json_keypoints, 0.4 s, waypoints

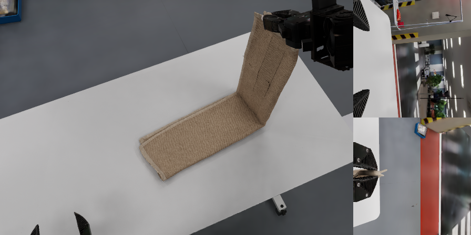R 609 -371 425, 81 -1 -59, -1 -100 1, 10. L 442 289 120, 99 -3 -10, -4 -100 -6, 95. Camera 158 55 1064, 41 -16 -90, -38 -93 0
{"right": {"points": [511.8, -369.1, 495.3, 609.1, -356.0, 424.7, 608.7, -385.5, 424.9]}, "left": {"points": [322.4, 293.3, 131.4, 439.4, 232.1, 116.0, 444.1, 346.4, 123.4]}}

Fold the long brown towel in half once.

{"right": {"points": [511.8, -301.9, 489.8, 609.1, -294.1, 419.2, 609.0, -314.1, 419.7]}}
